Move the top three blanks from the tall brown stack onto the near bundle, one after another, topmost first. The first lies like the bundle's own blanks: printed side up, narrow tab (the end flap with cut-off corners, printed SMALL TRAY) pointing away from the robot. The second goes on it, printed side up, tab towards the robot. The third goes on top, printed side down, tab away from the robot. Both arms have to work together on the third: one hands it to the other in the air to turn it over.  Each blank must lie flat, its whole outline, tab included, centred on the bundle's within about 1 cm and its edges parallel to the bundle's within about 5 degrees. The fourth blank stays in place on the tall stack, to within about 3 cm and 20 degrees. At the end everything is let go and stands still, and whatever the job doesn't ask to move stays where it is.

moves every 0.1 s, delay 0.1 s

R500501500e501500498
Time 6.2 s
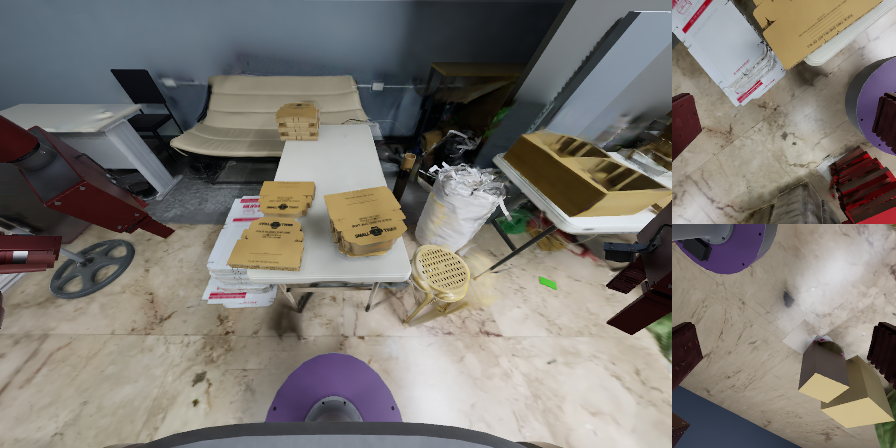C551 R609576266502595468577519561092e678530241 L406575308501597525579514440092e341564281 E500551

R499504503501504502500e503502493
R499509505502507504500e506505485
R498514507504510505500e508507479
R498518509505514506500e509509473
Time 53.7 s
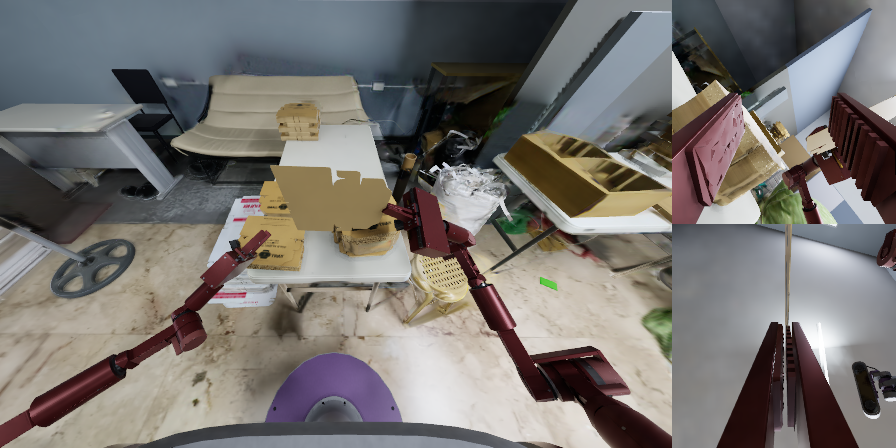C551 R526574317412453493496521402001e622641243 L450607327570461560512424436044e341623210 E500551

L527445500538509511500e499488566
L525452495537509511500e499482563
L521460492536509511500e499477559
L517469490533509511500e499473554
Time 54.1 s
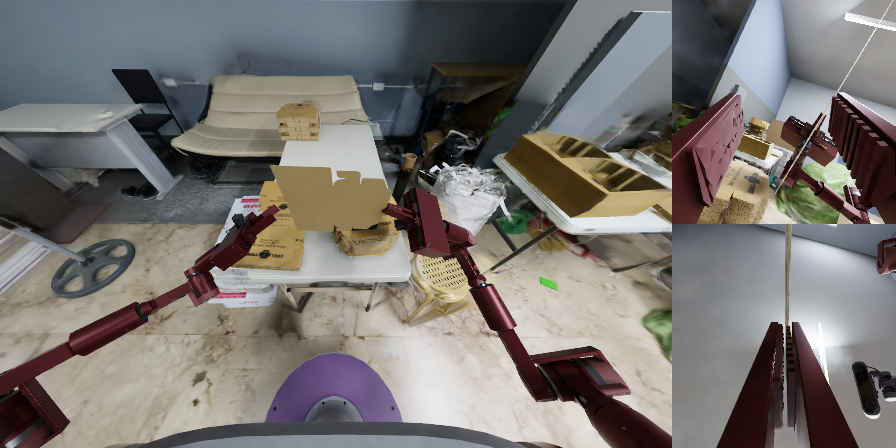C551 R527574317412453493496521402001e622641243 L461587326583449524510471405044e340618236 E500551

L513477491529509510500e499472546
L509483492524508509500e500474538
L505488494520506508500e500477529
L503493496514505506500e499482520
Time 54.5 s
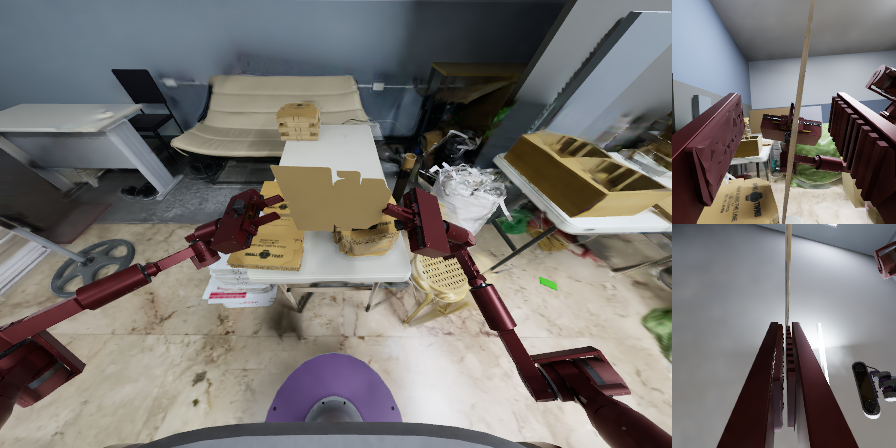C551 R527574317412453493496521402001e622641243 L466578322591458495499511401044e340608254 E500551

L502496498508503504500e500489512
L500498499503501502500e499495504
hold
hold
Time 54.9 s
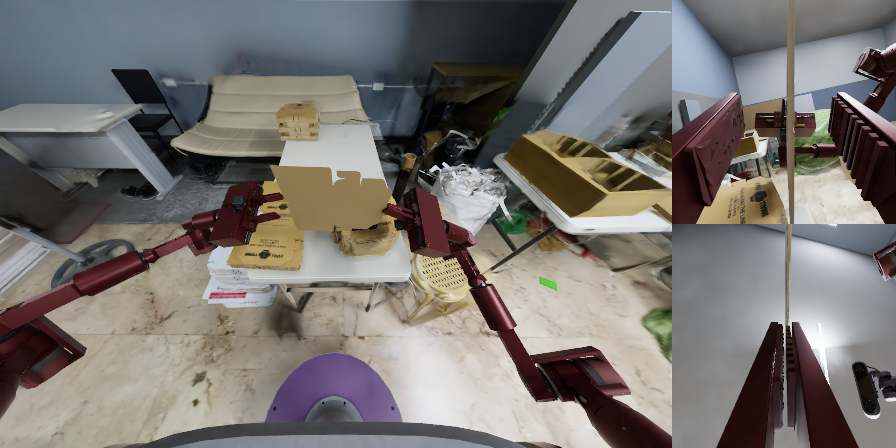C551 R527574317412453493496521402001e622641243 L467577321592463488495521402044e340604259 E500551

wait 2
L505497498
L510495496
L509496496
Re492503498 L509496497501500500492
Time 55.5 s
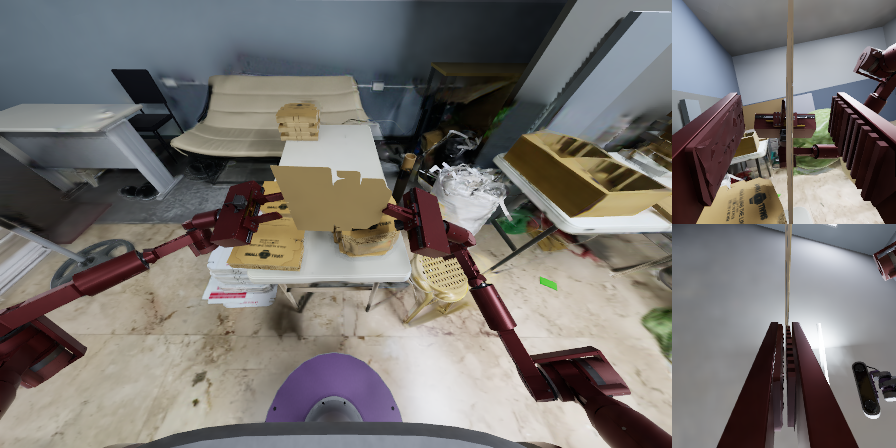C551 R527574317412453493496521402001e622641243 L468576321592464488495521402044e340604259 E500551

Re490504497 L510496498501499500492
L510496499
L509497499
L505498499
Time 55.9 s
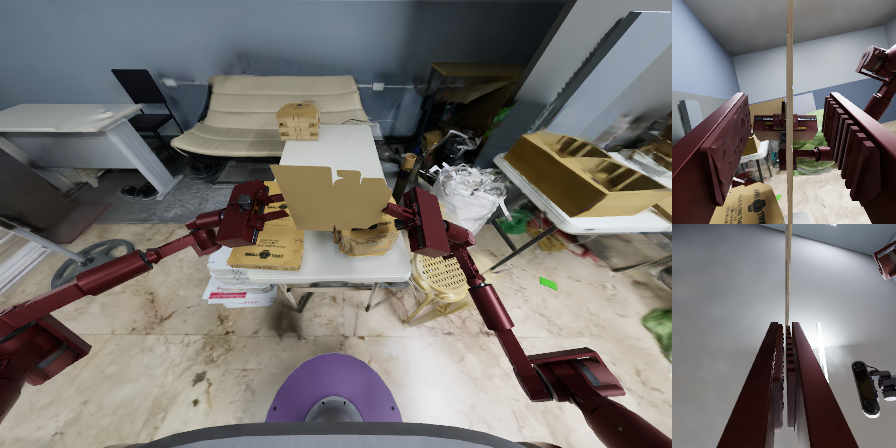C551 R526574317412453493496522402001e620642242 L472575320593464488496521402037e341604260 E500551

L502499500500500500463
L500500500500500500463
L500500500500500500484
hold
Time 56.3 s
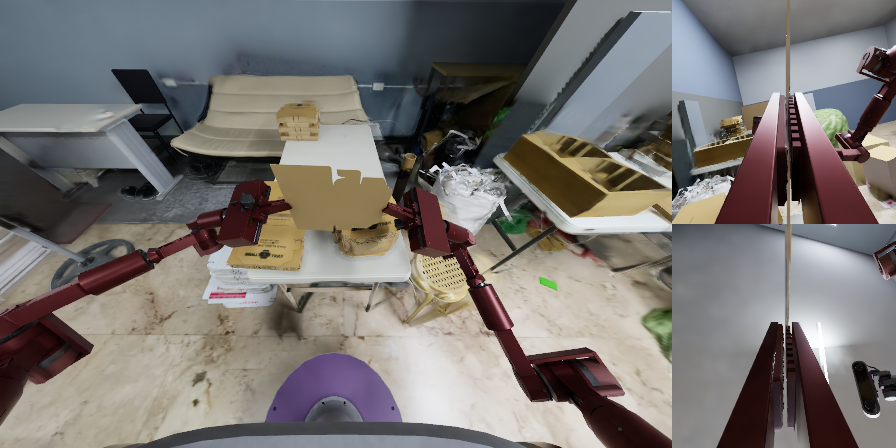C551 R527574317412453493496522402001e620642242 L473574320592464488496521402001e342604260 E500551

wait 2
R500500500500500500528
R500500500500500500528
R500500500500500500513
hold
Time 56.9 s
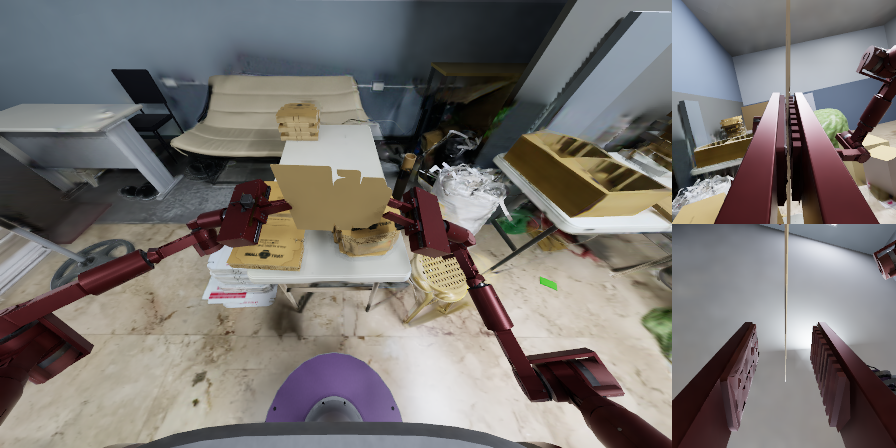C551 R526574317412453493496521402028e620642242 L473574320593464488496521402001e342604260 E500551

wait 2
R503501500
R506503500
R507503501
R506503501e496502497
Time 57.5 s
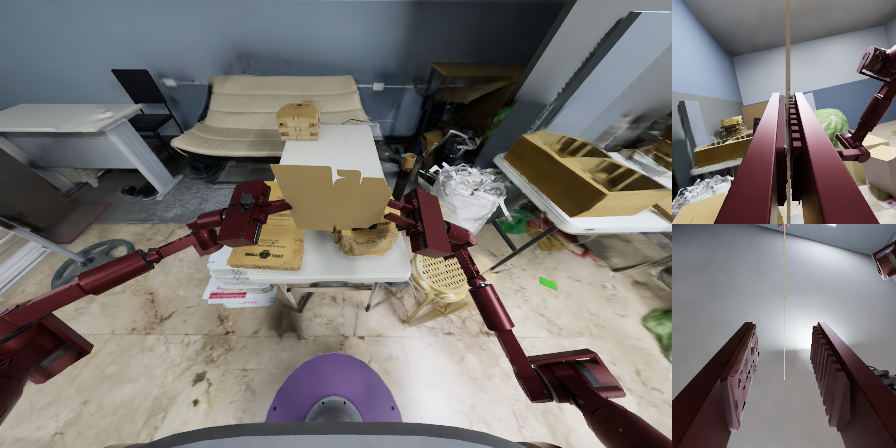C551 R528575317412453493496521402028e620642242 L473574320593464488496521402001e342604261 E500551

R505502500e494503496
R505496500 L500495500
R506489501 L500490500
R506487501 L500488500
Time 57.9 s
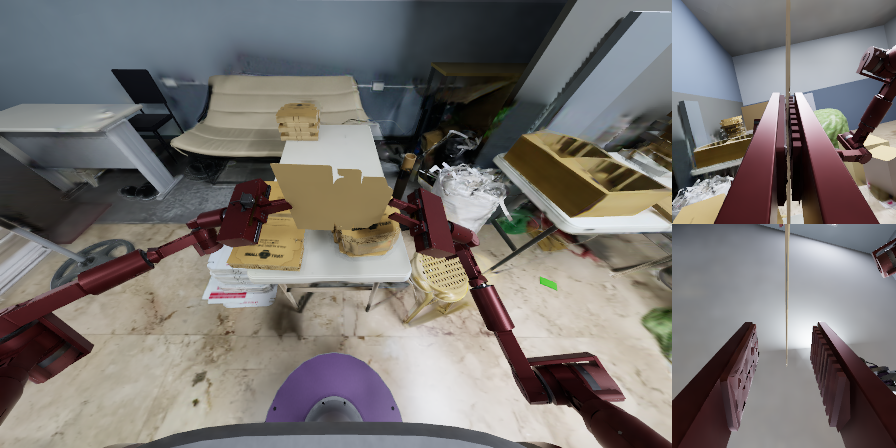C551 R530574318412453493496521402028e619642241 L474573319592464488496522402001e342604261 E500551

R505490500 L500492500
R502496500 L500497500
hold
hold
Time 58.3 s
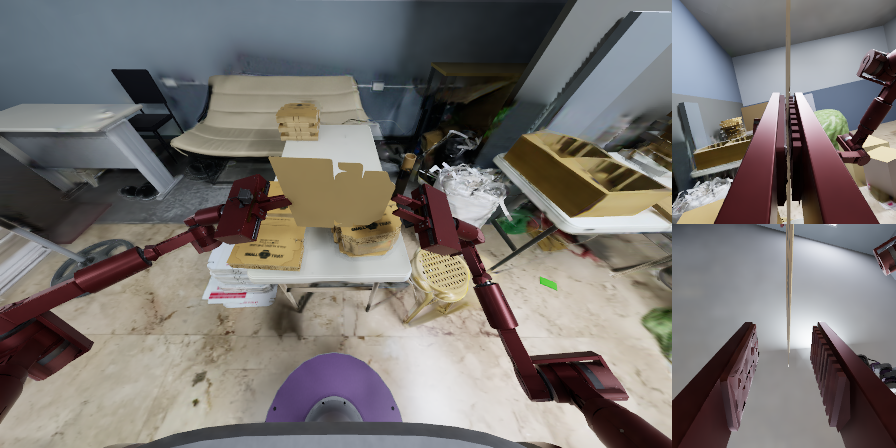C551 R531572318412453493496521402028e621642242 L474570319592464488496522402001e341603261 E500551

hold
L500499499499501499500e501501501
L500496496498502496500e503504500
L499492492497502492500e504507498
L498489488496503489500e505510496
L496486486494504486500e507514495
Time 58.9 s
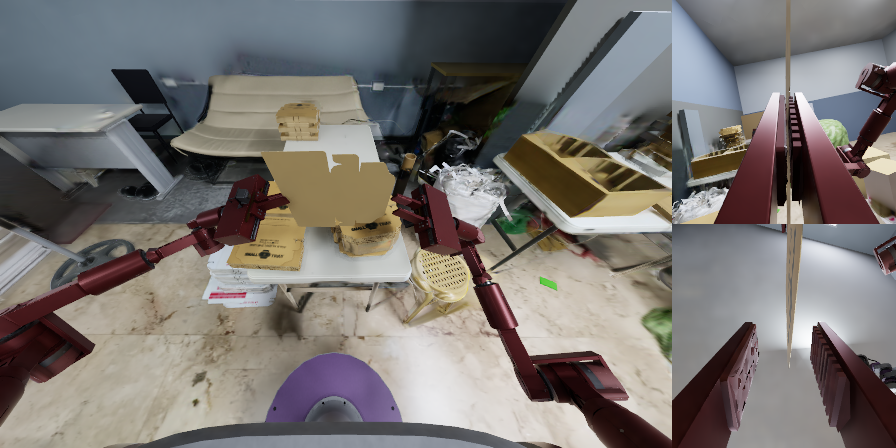C551 R531572318412453493496521402028e621642242 L473568318589456488496519402001e342605261 E500551

L493483487492504482500e509517493
L488482489490503479500e510519491
L483483493488501477500e510521488
L478485498486499475500e512522486
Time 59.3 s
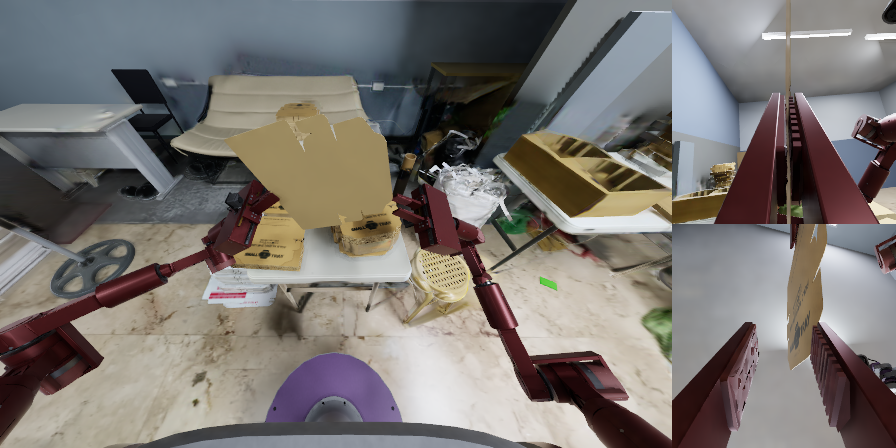C551 R532572318412453493496521402028e621642242 L469560313573433491495509401001e346612258 E500551

L473490505484498474500e513523484
L469497512481496474500e514524482
L465507517479493474500e515524480
L463518521477491474500e516524478
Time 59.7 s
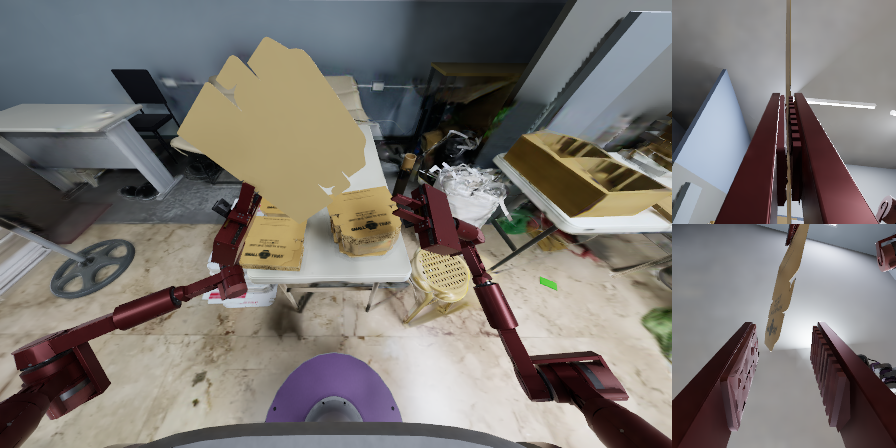C551 R532572318412453493496521402028e621642242 L457557316543410513500486401001e351622251 E500551

L464530524474489476500e517523477
L465542524472488478500e517522475
L467554522470488480500e517521473
L472564518469488483500e517519472
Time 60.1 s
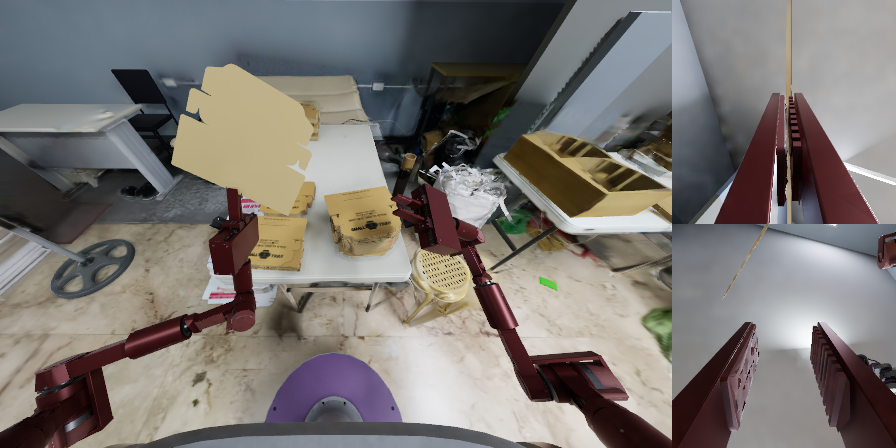C551 R532572318412453493496521402028e621642242 L441570325506414551505449414001e358631241 E500551

L478571511468488486500e517517473
L483574504468488489500e516515473
L488576497469490491500e516514473
L493574490470492493500e514511474
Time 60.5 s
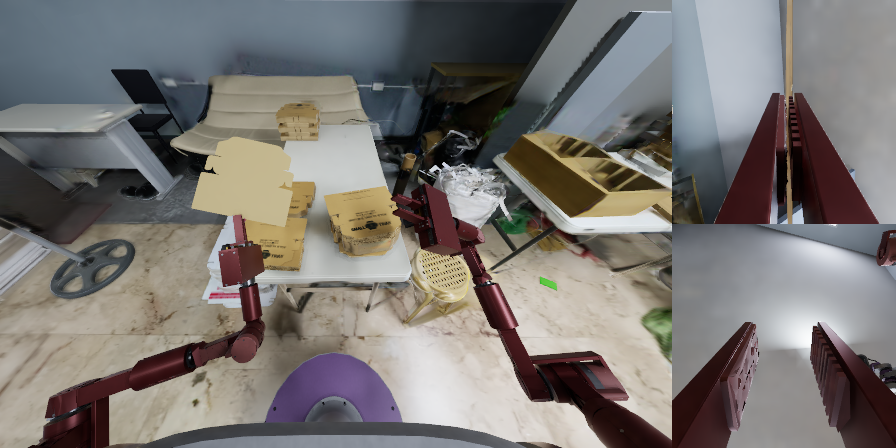C551 R532572318412453493496521402028e621642242 L432600330480447582505415447001e365638230 E500551

L498569484472494495500e513509477
L501561481475495496500e512508479
L502552480479496497500e510506482
L503541482483498498500e508504486
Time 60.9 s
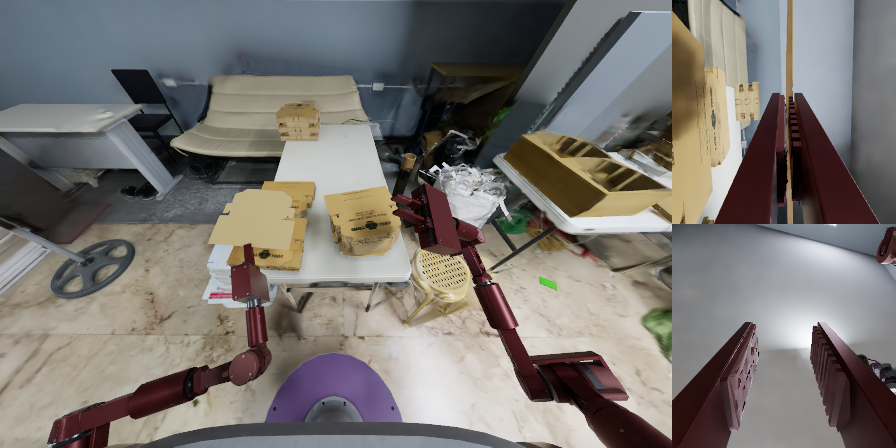C551 R532572318412453493496521402028e621642242 L431627323469483594502401483001e369641221 E500551

L503530486487499498500e506503489
L502517491493499499500e504502494
L502507496e502501498
hold
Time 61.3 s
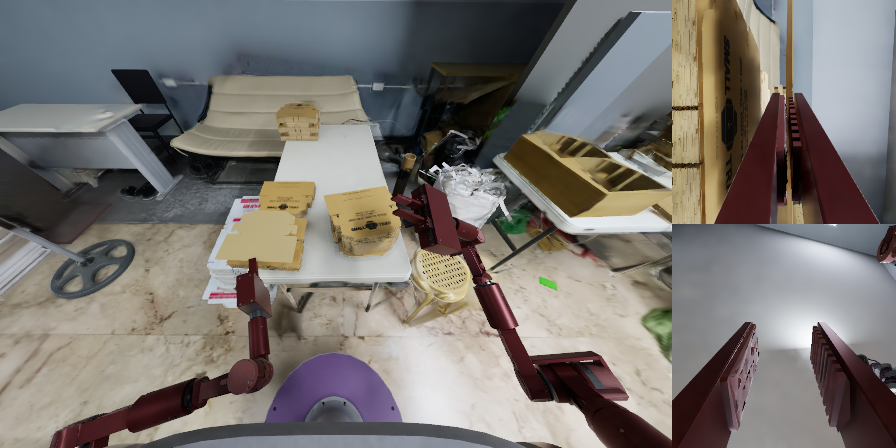C551 R532572318412453493496521402028e621642242 L432637319468499595500400499001e371643217 E500551

hold
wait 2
L501506499
L503511498
L503513498500501500500
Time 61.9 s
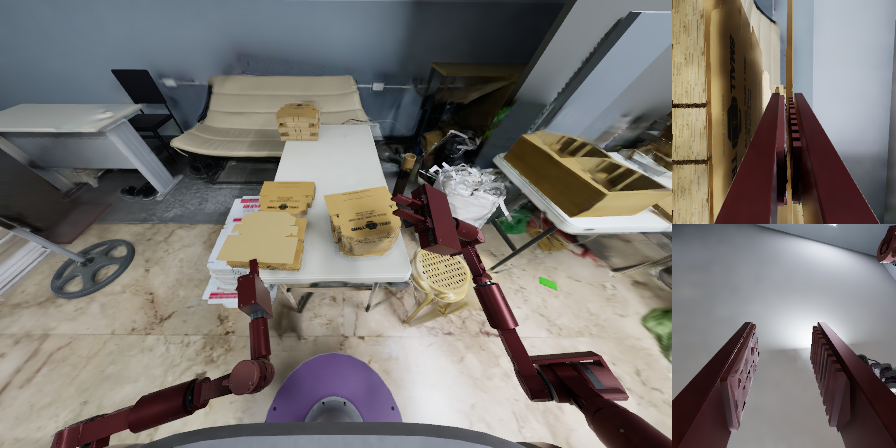C551 R532572318412453493496521402028e621642242 L432639318467499595500400499001e372643217 E500551

L503514498
L503512498
L502511499
L500513500
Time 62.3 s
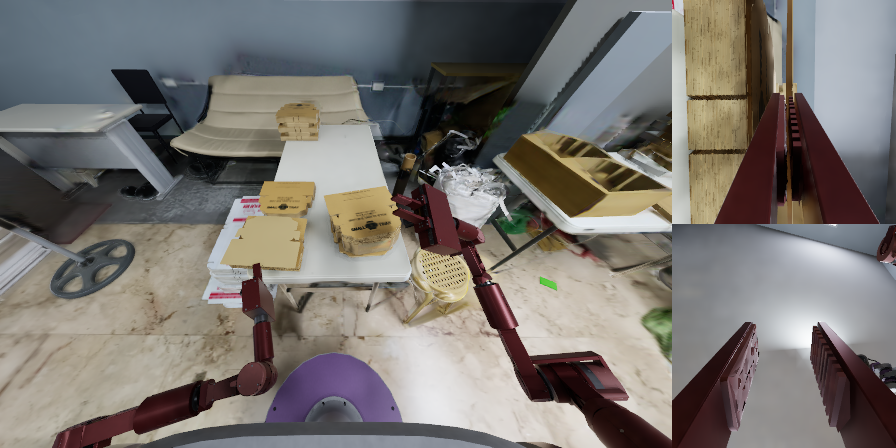C551 R532572318412453493496521402028e621642242 L433644318468499595500400499001e372643216 E500551

L500510500e501501493
L500505500e501501492
L500502500499501500524
L500500500500501500524
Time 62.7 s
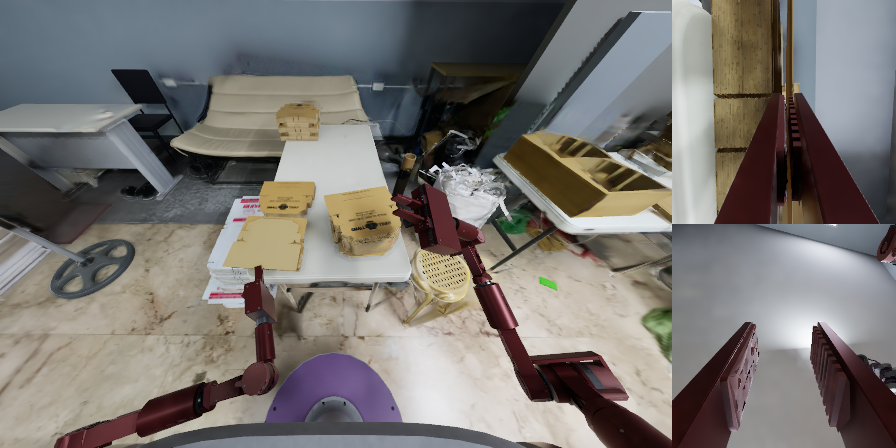C551 R532572318412453493496521402028e621642242 L434648317468499595500400499007e373643214 E500551

L501500500500500500510
hold
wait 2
L498500495
L495499489
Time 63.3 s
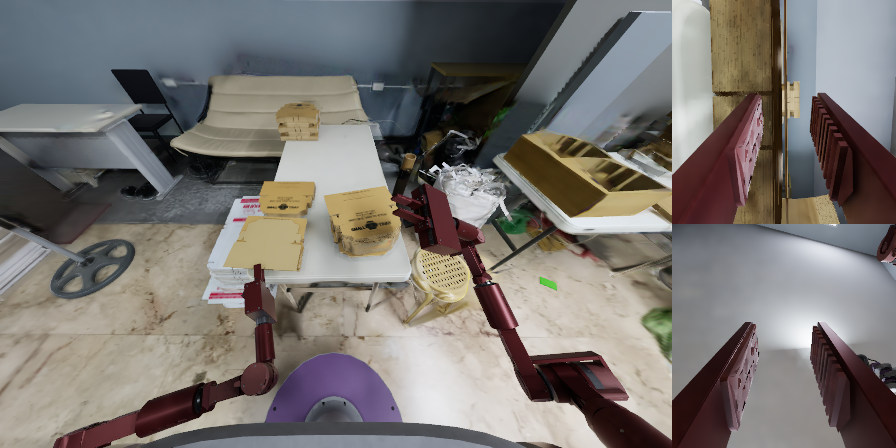C551 R532572318412453493496521402028e621642242 L434648317469499595500400499024e373643214 E500551

L495500487
L497501492500500500476
L499500498500500500476
L500499500500500500495
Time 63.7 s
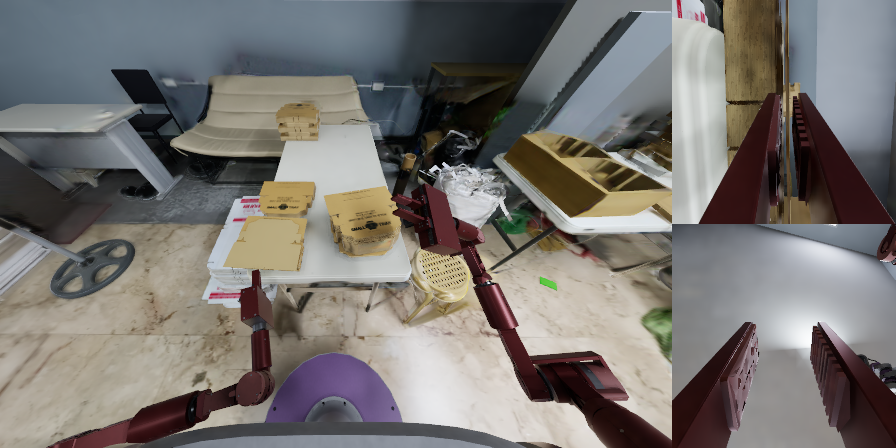C551 R532572318412453493496521402028e621642242 L432648313469499595500400500002e371642211 E500551

hold
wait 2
L501501506
L501501512
L501500515
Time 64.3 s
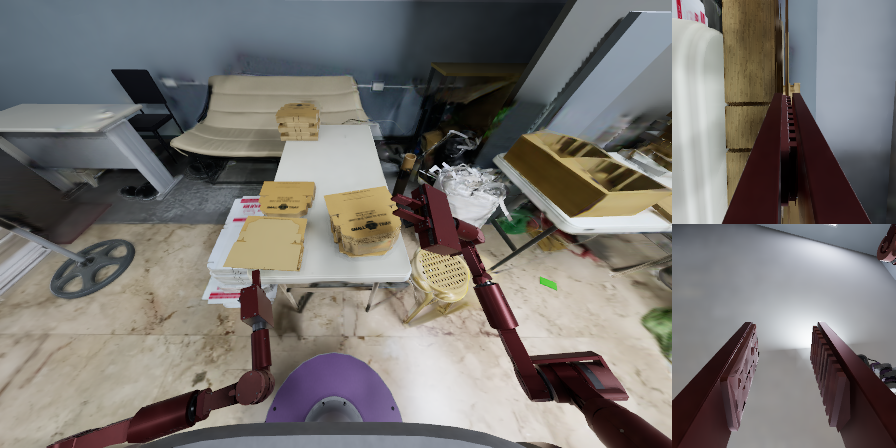C551 R532572318412453493496521402028e621642242 L432648315469499595500400500000e371643212 E500551

L501500510
L500500507
L500500507e504501499
L500497499500500500520e502501494
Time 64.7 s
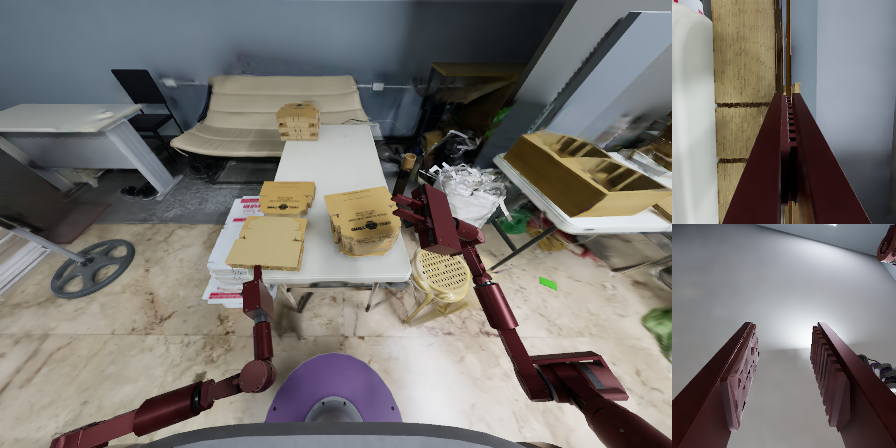C551 R532572318412453493496521402028e621642242 L432648319469499595500400500000e372643214 E500551

L500495491500500500520
L500495488500500500509
L500496490
L500493492500500500524
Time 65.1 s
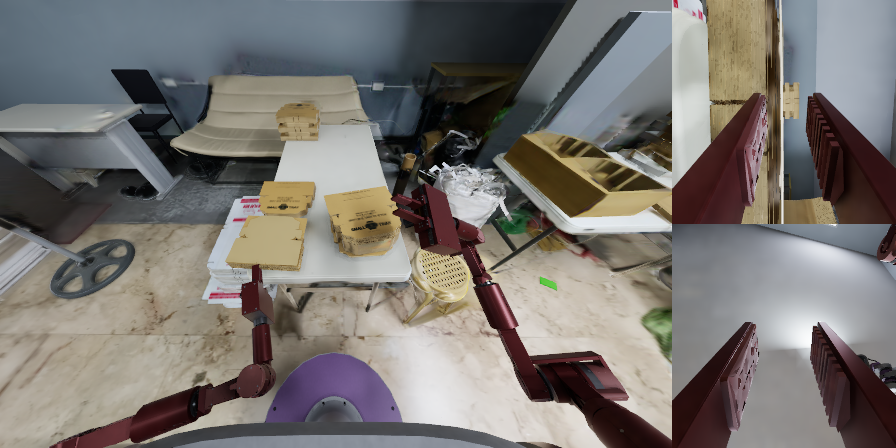C551 R532572318412453493496521402028e621642242 L433646316469499595500400499020e372643211 E500551

L499488494500500500524
L499487494500500500507
L500491496e502500491
L500491497e502501490
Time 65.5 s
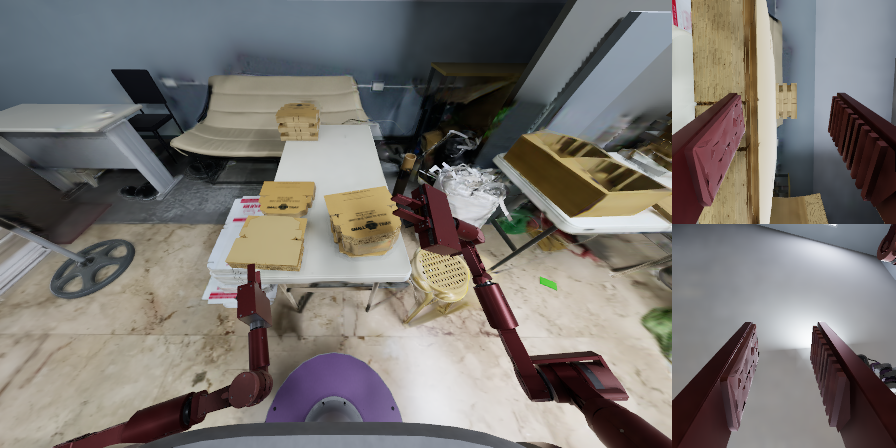C551 R532572318412453493496521402028e621642242 L432642313469499595500400499044e371643210 E500551

L500488496
L500486495
L500489496
L500495498
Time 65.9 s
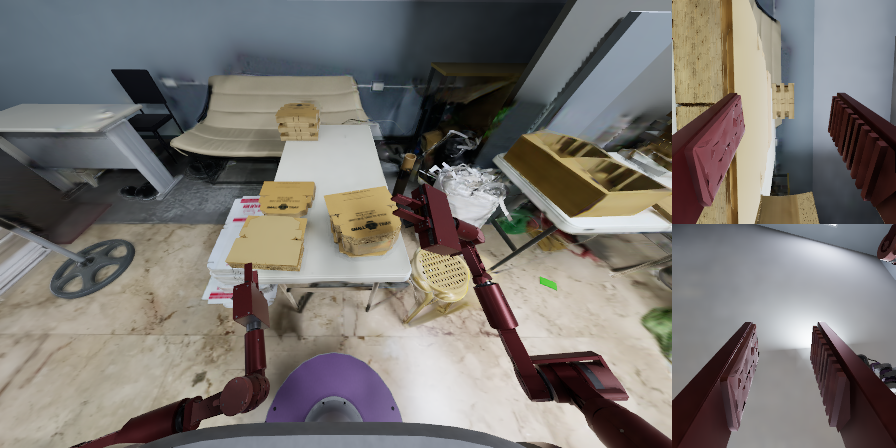C551 R532572318412453493496521402028e621642242 L432637312469499595501400499044e372643207 E500551

hold
hold
hold
hold
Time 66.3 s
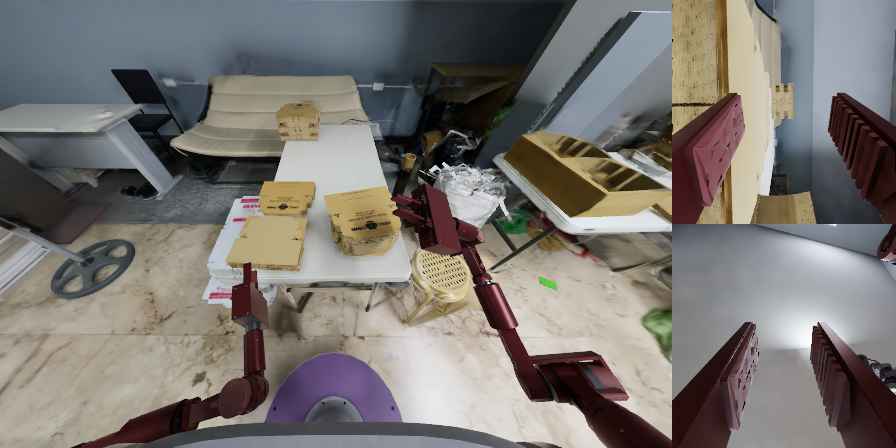C551 R532572318412453493496521402028e621642242 L432637311469499595500400499044e372643207 E500551

hold
hold
hold
hold
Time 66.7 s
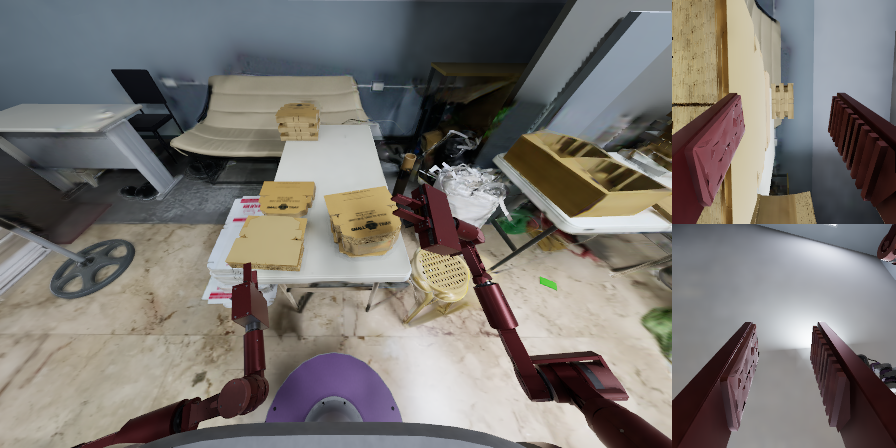C551 R532572318412453493496521402028e621642242 L432637311469499595500400499044e372643207 E500551

hold
hold
hold
hold
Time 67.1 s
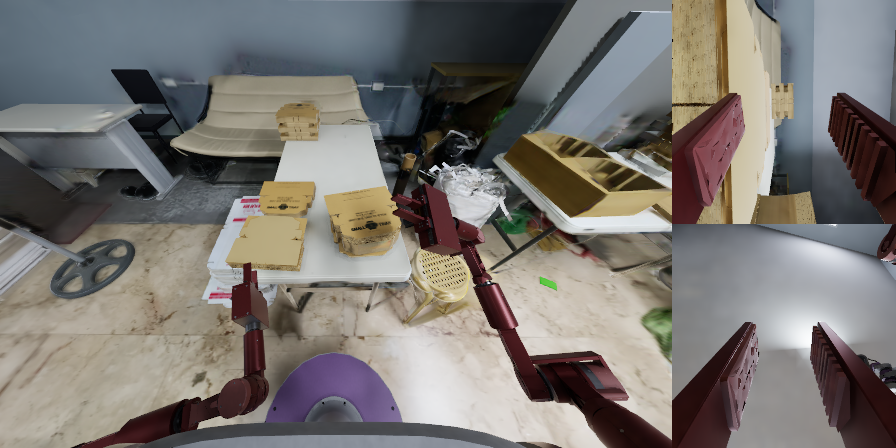C551 R532572318412453493496521402028e621642242 L432637311469499595500400499044e372643207 E500551

hold
hold
hold
hold
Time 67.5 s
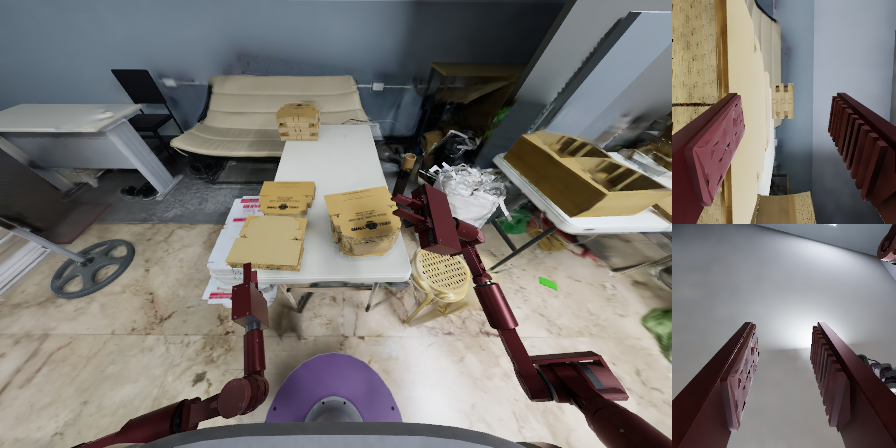C551 R532572318412453493496521402028e621642242 L432637311469499595500400499044e372643207 E500551

done
